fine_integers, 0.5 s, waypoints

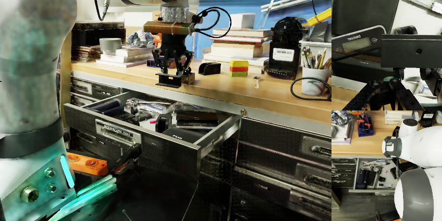R 479 -83 383, -2 3 -100, -5 100 3, 38. Camera -294 -398 584, 86 37 -35, 40 -92 0
47937,-8309,38348,855,-31193,-404,3845

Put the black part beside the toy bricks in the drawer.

40234,-3986,28938,-3660,-31199,20,20
